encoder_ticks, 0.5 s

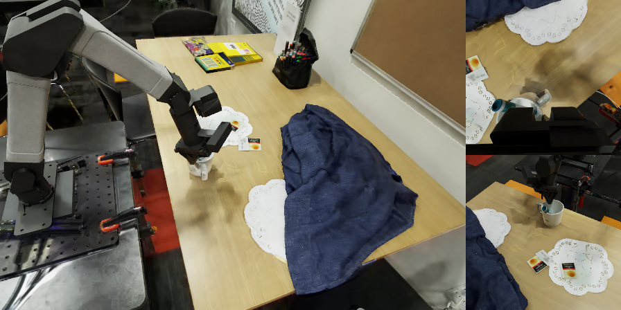R joints 4 115 71 -31 11 47, 382 24 82, 26 -18 -95, -70 -72 -6, 4. Camera 264 -476 650, 31 62 -72, 93 -37 9
2092,3355,2856,1690,2177,2583,4

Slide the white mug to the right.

2094,3354,2851,1711,2186,2596,0
